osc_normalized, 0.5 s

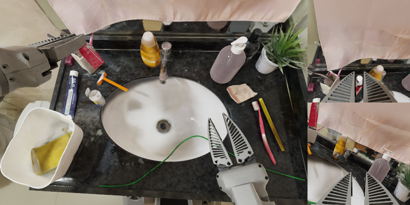R 445 -97 95, 96 25 -15, 29 -86 41, 29. L 578 237 235, 76 -30 -57, -19 -95 25, 16. Camera 332 44 550, 33 5 -94, 5 -100 -4

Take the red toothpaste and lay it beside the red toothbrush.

[0.068, 0.708, 0.225, 0.009, -0.247, 0.418, 0.21, -0.149, -0.259, -0.150, -0.642, 0.350, -0.309, 0.83]
